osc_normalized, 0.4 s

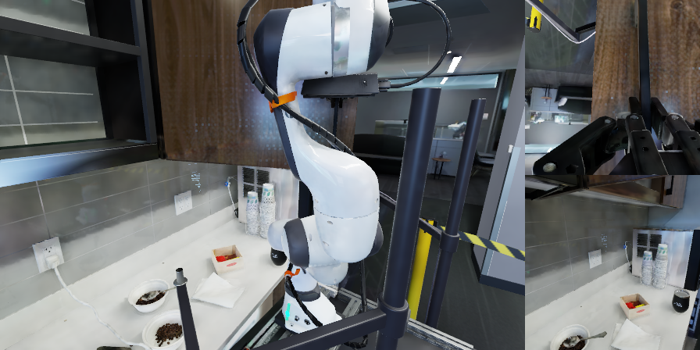R -122 86 790, 29 -78 -56, 94 35 0, 11. Camera -380 715 771, 60 -76 -25, -79 -62 0

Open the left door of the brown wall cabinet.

[-0.025, 0.087, 0.068, 0.000, -0.007, 0.007, -0.46]
